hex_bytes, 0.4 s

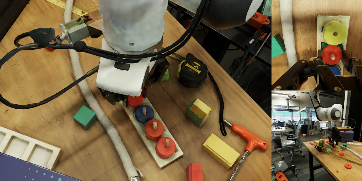R 6 533 267, 0 100 1, 86 -1 51, 35. Camera 560, 2 88 47, 100 -2 0

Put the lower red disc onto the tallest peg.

7FA804706800800800C90
